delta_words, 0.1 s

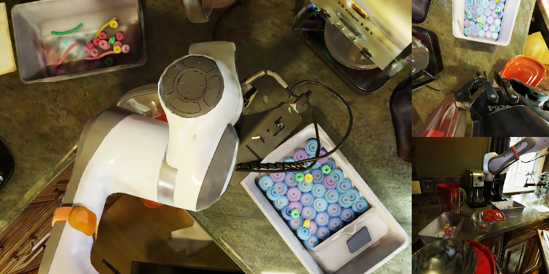R -98 860 77, 0 100 -2, -71 -1 -70, 29. Camera 999, -15 99 5, 99 16 0

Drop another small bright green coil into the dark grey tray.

R right 36 up 2 near 37 tipaway 1 ccw 9 open 1
